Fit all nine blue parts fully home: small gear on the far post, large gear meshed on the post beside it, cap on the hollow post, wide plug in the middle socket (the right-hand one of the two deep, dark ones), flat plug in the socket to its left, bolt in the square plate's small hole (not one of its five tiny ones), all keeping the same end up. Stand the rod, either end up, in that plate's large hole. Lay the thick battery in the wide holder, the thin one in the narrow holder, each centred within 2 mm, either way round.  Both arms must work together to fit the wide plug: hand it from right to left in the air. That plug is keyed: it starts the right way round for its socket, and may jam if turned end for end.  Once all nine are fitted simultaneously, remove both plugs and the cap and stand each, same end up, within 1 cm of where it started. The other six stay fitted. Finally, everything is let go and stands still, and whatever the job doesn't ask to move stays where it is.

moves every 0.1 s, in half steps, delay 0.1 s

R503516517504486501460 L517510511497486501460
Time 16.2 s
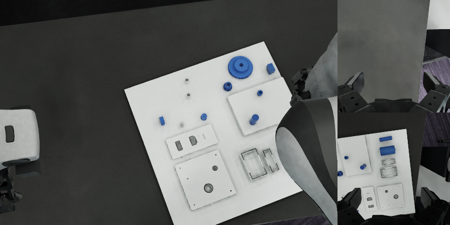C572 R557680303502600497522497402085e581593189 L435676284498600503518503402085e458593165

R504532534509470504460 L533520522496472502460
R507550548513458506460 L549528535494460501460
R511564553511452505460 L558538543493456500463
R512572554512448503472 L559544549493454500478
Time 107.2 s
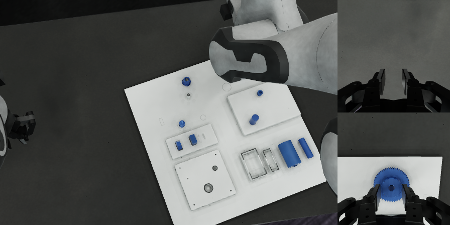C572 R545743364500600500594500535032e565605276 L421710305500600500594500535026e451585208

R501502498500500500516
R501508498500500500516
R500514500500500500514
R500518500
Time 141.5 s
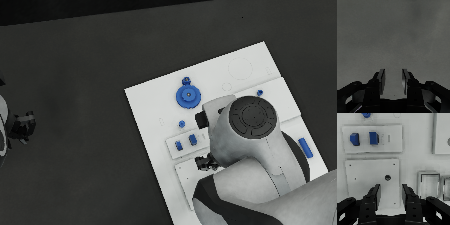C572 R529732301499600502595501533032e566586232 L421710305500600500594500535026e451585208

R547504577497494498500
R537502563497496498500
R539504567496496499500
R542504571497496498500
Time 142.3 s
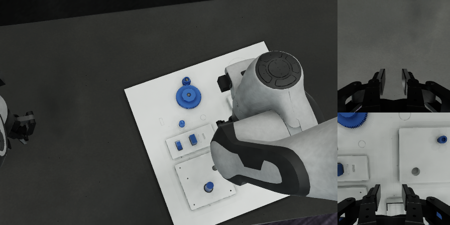C572 R540735320499600501595500533032e566588245 L421710305500600500594500535026e451585208

R548498580497494498500
R539496564498494499500
R539498564
R537498560
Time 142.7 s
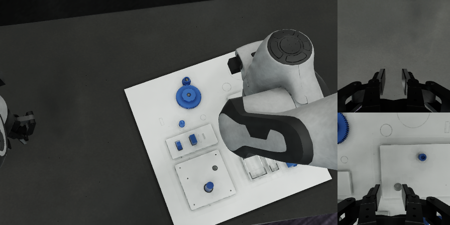C572 R546736330499600501595500533032e567590252 L421710305500600500594500535026e451585208

R535496559497494498500
R533492555497496498500
R527492549
R518488534
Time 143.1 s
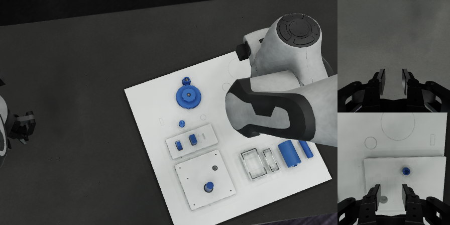C572 R551737338500600501595500532032e567593258 L421710305500600500594500535026e451585208

R515492524497494501500
R512496518497494501500
R512496518497494501500
R512498518
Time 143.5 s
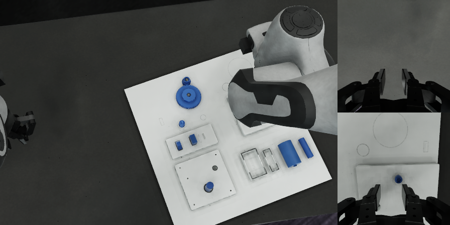C572 R553739341500600501595500533032e568594261 L421710305500600500594500535026e451585208

R511498519
R511498519
R509496518
R506492516
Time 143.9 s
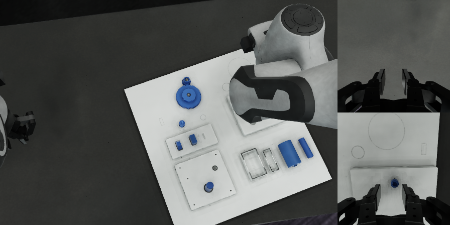C572 R554741343500600500594500533032e568596263 L421710305500600500594500535026e451585208

R506486513
R503484509
R503482509
R504480508
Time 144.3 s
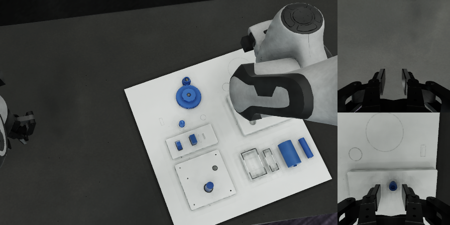C572 R554742344500600499594500533032e568596265 L421710305500600500594500535026e451585208

R504480508
R504482505
R502484501
R501488496
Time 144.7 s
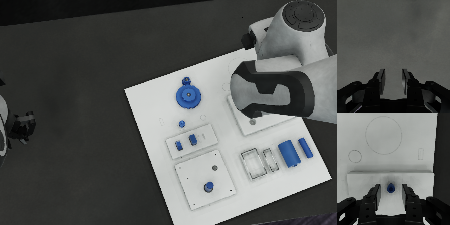C572 R555741345500600500594500535032e568596265 L421710305500600500594500535026e451585208

R499488494
R500490493
R499492494
R499494494
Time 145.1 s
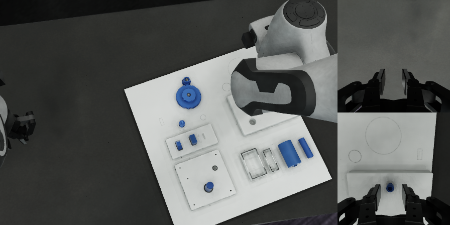C572 R555740345500600500594500535032e568596264 L421710305500600500594500535026e451585208

R499498494
R497502493
R497502493
R499502494
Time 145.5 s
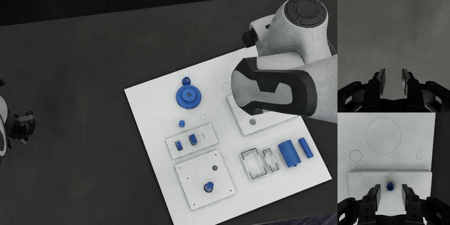C572 R555739345500600499594500535032e568596264 L421710305500600500594500535026e451585208

hold
hold
hold
hold
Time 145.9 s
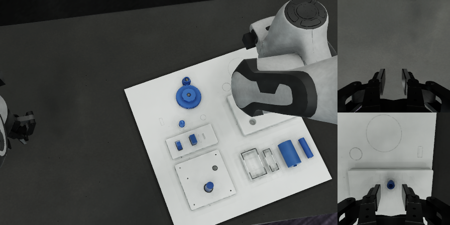C572 R555739344500600499594501535032e568595264 L421710305500600500594500535026e451585208

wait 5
R497510501
R497518501
R497522501
R499526502
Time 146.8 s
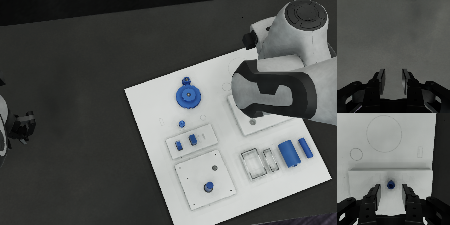C572 R555740344500600500594500535032e568595263 L421710305500600500594500535026e451585208

R498530503
R498530506
R497532508
R499530509
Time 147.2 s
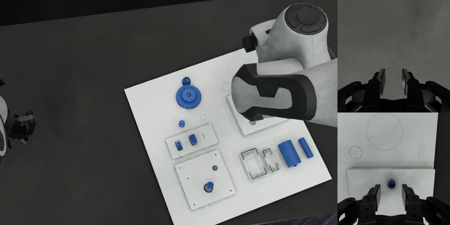C572 R555741343499600500594500535032e568596264 L421710305500600500594500535026e451585208

R499530509
R499528509
R498524511
R498522511
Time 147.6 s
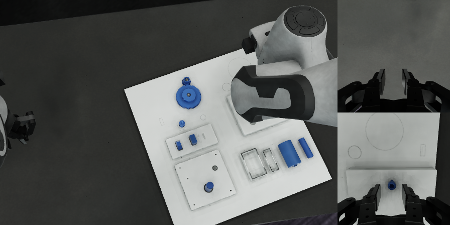C572 R555743343499600500594501535032e568596265 L421710305500600500594500535026e451585208

R498520511
R498518511
R498518511
R498518511
R498514511
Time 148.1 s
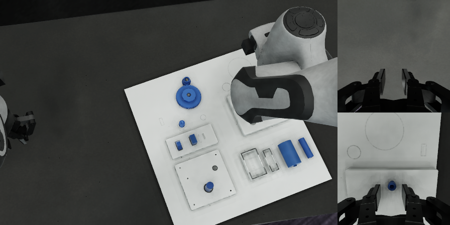C572 R555744343499600500594501535032e568597266 L421710305500600500594500535026e451585208

R498508511
R500502507
R499498504
R502496501
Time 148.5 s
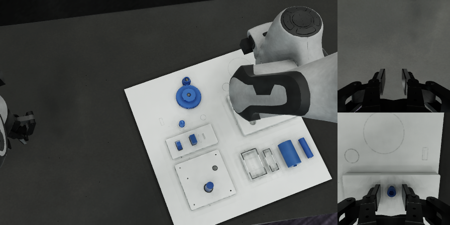C572 R555746345499600500594501535032e568598268 L421710305500600500594500535026e451585208

R502496497
R502496497
R502496497
R502496497
R502496497
R502496497
R502496497
R502496497501500498468
R502496497501500498468
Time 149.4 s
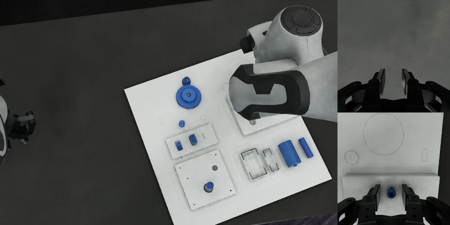C572 R554745345499600500594501535030e568598268 L421710305500600500594500535026e451585208

R502496497501500498471
R501496496501500498486
R502496494500500500488
R501496496500502500488
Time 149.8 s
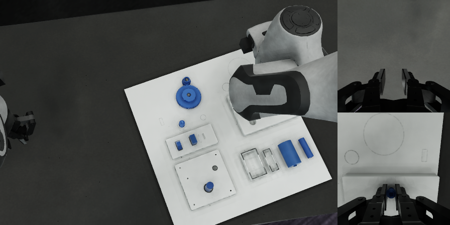C572 R554745345500600500593500535012e568598268 L421710305500600500594500535026e451585208

R503496495500502500488
R501496496
R501498496
R501500496
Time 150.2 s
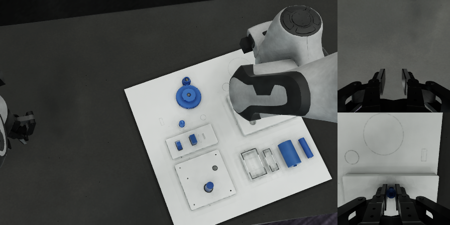C572 R555745345500600500594500535012e568598268 L421710305500600500594500535026e451585208

R501500496
R501502496
R501502496
R501502496
R501502496
R501502496
R501502496
R501502496
R501502496
R501502496
R501502496
R501502496
R501502496
R501502496
R501498496
R501492496
R501488496
R501482496
R501478498
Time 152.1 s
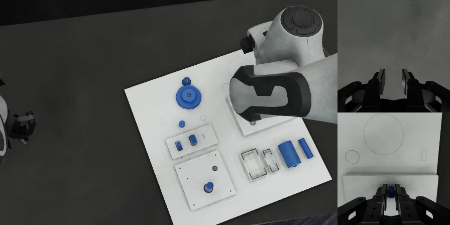C572 R555745345500600500594500535012e568598267 L421710305500600500594500535026e451585208

R500476500
R499474504
R499472504
R498472506
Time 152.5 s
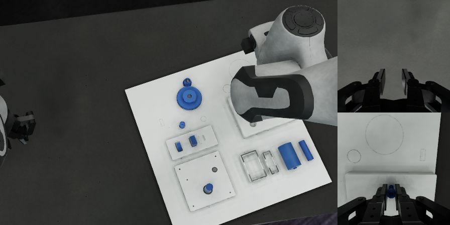C572 R555743344500600500594500535012e568596265 L421710305500600500594500535026e451585208

R497472508
R497472512
R496470521
R484462509503500499490
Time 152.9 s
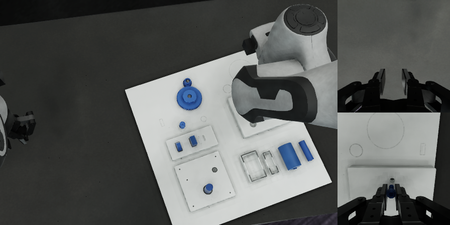C572 R555740341500600498594500535012e568595262 L421710305500600500594500535026e451585208

R473454494501500498490
R459460471498500496490
R449466454496498495490
R444476446494498494490
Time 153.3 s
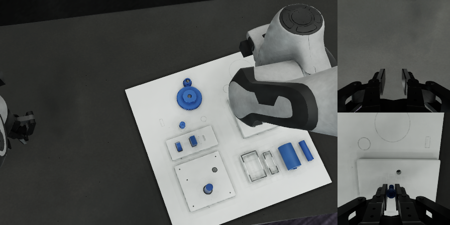C572 R553737336502600495594500534012e568593258 L421710305500600500594500535026e451585208

R441482444494498494490
R441484444494498494490
R443486448494498494490
R443484448494498494490
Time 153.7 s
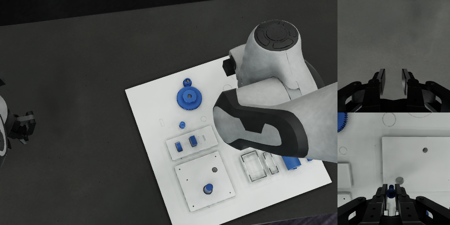C572 R545736324505599489594499534012e566590252 L421710305500600500594500535026e451585208

R443484448494498494490
R442484450494498494490
R443484452496498495490
R446484462498498496490
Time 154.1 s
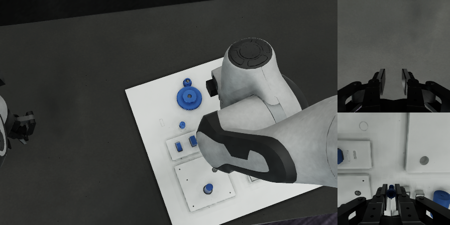C572 R538736311509598483594497535012e564589248 L421710305500600500594500535026e451585208

R451484470498500499490
R456484480498500499490
R459484490
R465484503
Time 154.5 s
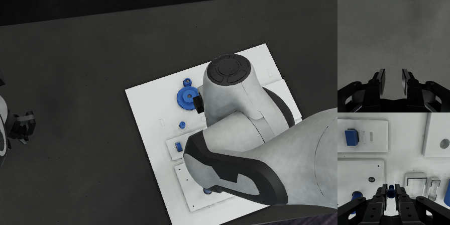C572 R533736303513597480593494536012e563588245 L421710305500600500594500535026e451585208

R467490507
R469496511502502504490
R469498511
R466502511501502506490
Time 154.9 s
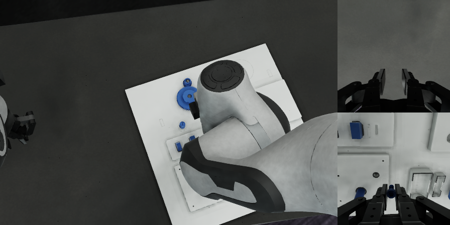C572 R532737300515597480593494536012e563588244 L421710305500600500594500535026e451585208

R463504512
R462506513501500506490
R463506516
R464504522501502506490
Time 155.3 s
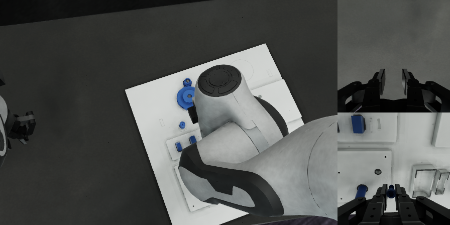C572 R531737298515597479593493536012e562588244 L421710305500600500594500535026e451585208

R465504524503502507490
R466502526503502507490
R468502527503502507490
R467502528503502507490
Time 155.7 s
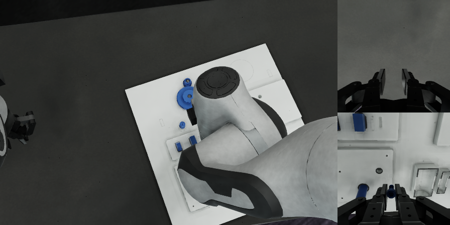C572 R531738297515597479593493536012e562588244 L421710305500600500594500535026e451585208

R470502528501502506490
R477504523
R486506517
R496508509
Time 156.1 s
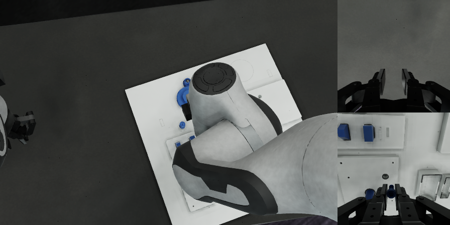C572 R527737300513597480594495535012e561589245 L421710305500600500594500535026e451585208

R501506503
R503502499
hold
R503496499
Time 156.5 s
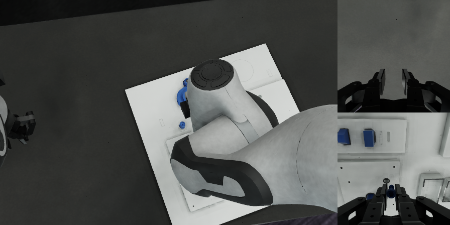C572 R527739301513597479594495534012e561590248 L421710305500600500594500535026e451585208

R501494498
R503494499
R503494499
R503494499
R503494499
R503494499
R499500494
R497506491503500499490
R497512491
R498516489
R498520489
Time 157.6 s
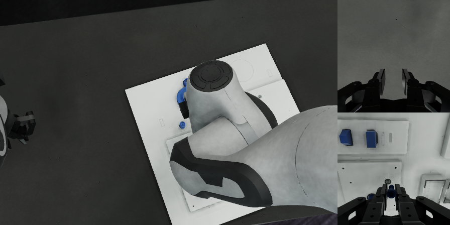C572 R526739301512597480594496535012e561590248 L421710305500600500594500535026e451585208

R498520492
R497522493
R497524493
R496524492
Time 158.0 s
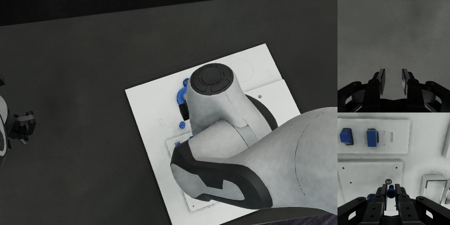C572 R526739300512597480594496535012e561590248 L421710305500600500594500535026e451585208

R496526492
R494526494
R496526495
R496524495
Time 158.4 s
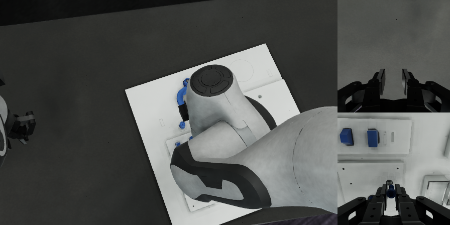C572 R526740300511597480594496535012e560590248 L421710305500600500594500535026e451585208

R496524495
R497522498
R497522498
R497522498
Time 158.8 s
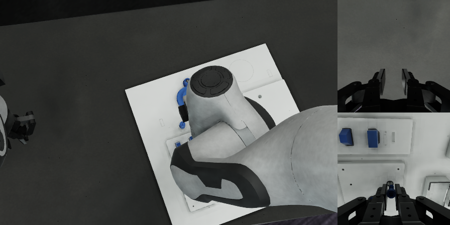C572 R525741300511597480594496535012e560590249 L421710305500600500594500535026e451585208

R496522499
R497524501
R497524501
R497522501
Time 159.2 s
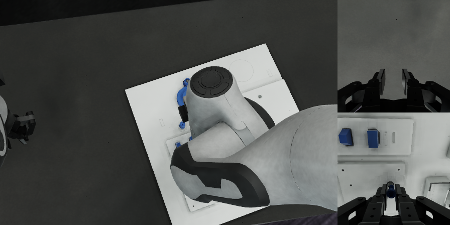C572 R525742300511597480594496535012e560590250 L421710305500600500594500535026e451585208

R497520501
R497518501
R497518501
R497518501
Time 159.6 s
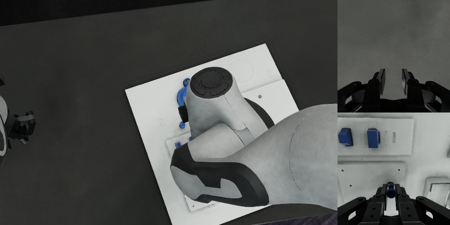C572 R525742300511597480594496535012e560591250 L421710305500600500594500535026e451585208

R497516501
R496512502
R499508504
R501504503
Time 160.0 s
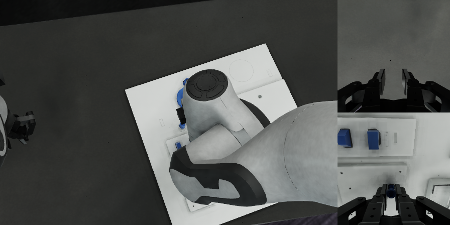C572 R525744300513597480594495534012e559591252 L421710305500600500594500535026e451585208

hold
hold
R500502500503500502490
R501500498508502506490
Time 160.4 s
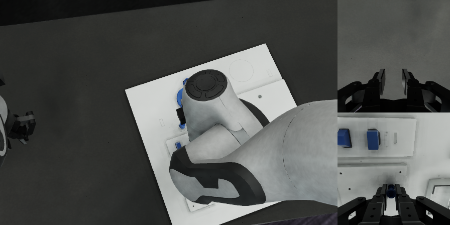C572 R525744300513597480594495534012e559591252 L421710305500600500594500535026e451585208

R501500498513502509490
R502500497518500512490
R502500497522500514490
R502500497523500516490
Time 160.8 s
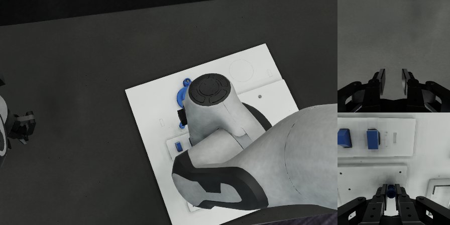C572 R525744299511598483594495534012e559591251 L421710305500600500594500535026e451585208

R502500497523500516490
R502500497522500514490
R502500497520500513490
R502502497518500512490
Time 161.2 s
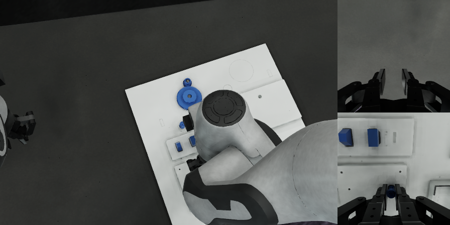C572 R525745299504600494594498534012e560590248 L421710305500600500594500535026e451585208

R501502498513500509490
R501500498510500507490
R500498500507500504490
R500496500505500503490
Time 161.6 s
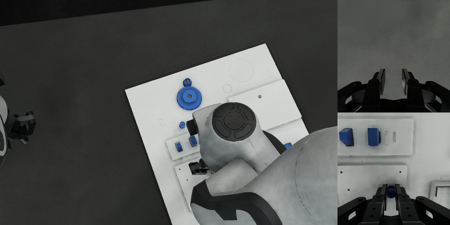C572 R526746299501600498594500534012e560590248 L421710305500600500594500535026e451585208

hold
hold
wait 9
R500496500505500503518
R500498500505500503518
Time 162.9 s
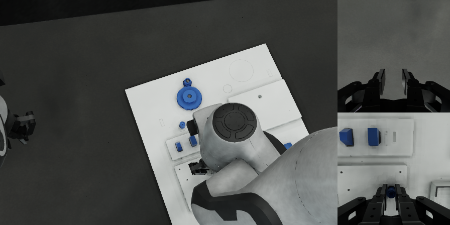C572 R526746299501600498594500534012e560590248 L421710305500600500594500535026e451585208

R500486500505500503518
R503476495502500501509
R507466493
R507454493
